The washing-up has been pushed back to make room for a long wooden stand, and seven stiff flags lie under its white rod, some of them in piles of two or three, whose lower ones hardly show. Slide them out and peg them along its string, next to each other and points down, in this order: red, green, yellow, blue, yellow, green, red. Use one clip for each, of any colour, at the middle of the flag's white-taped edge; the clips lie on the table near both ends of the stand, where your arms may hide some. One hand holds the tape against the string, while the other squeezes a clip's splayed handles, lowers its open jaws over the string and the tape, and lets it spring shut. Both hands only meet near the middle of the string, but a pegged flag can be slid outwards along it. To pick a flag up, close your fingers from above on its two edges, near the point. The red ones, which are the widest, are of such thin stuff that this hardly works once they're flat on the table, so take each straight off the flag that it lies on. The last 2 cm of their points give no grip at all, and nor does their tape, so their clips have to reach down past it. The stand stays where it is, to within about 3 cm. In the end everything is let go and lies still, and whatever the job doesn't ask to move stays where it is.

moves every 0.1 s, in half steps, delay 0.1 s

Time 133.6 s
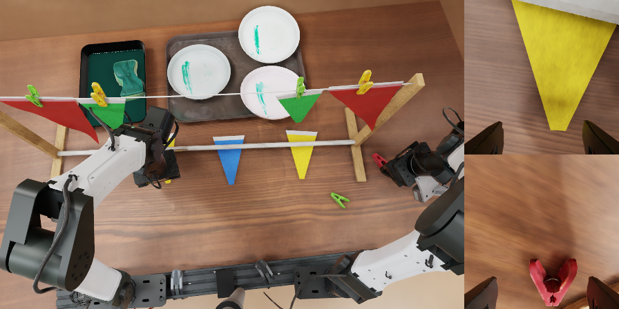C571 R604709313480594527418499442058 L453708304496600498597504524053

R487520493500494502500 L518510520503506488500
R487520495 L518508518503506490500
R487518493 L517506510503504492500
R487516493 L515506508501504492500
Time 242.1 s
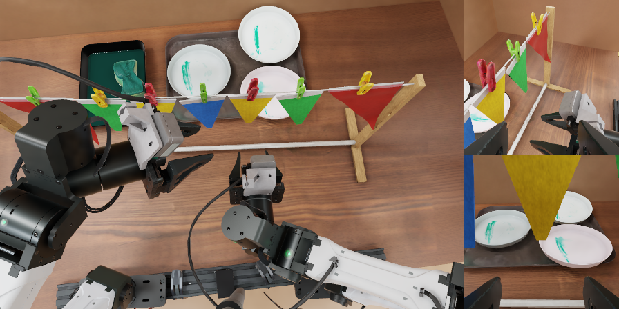C571 R510661306497523597600500503053 L489615295587534536539499408047

L500492500
L500492500
L500494500
hold
hold
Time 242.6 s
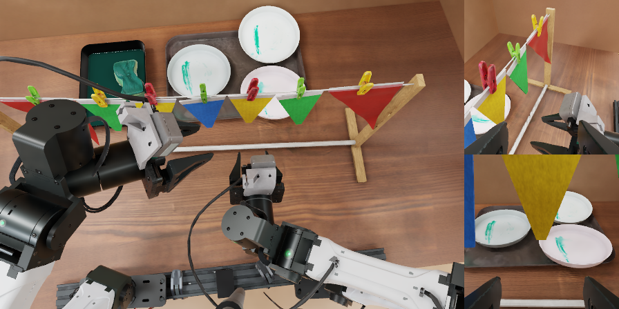C571 R510661306497523597600500503053 L489614295587534537539500408047

hold
hold
hold
hold
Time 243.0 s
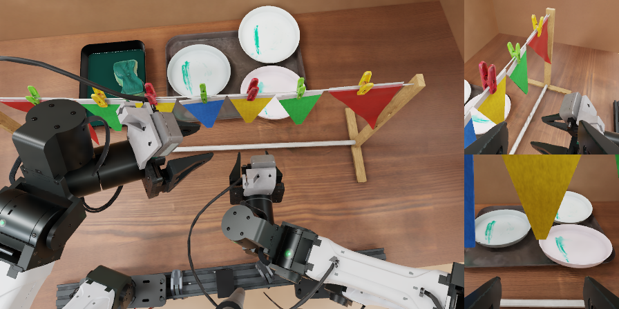C571 R510661306497523597600500503053 L489614295587534537539500408047

hold
hold
hold
hold
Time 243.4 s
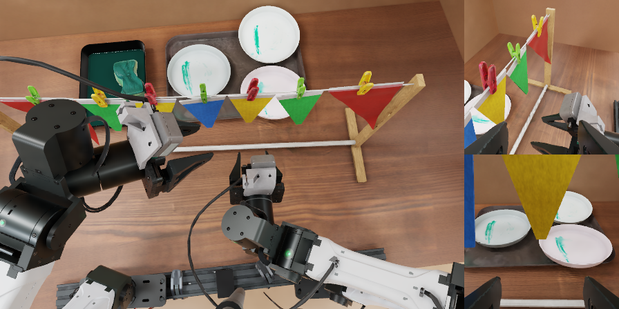C571 R510661306497523597600500503053 L489614295587534537539500408047

hold
hold
hold
hold
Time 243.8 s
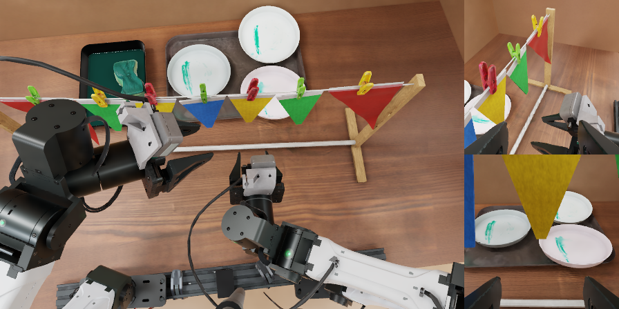C571 R510661306497523597600500503053 L489614295587534537539500408047

done
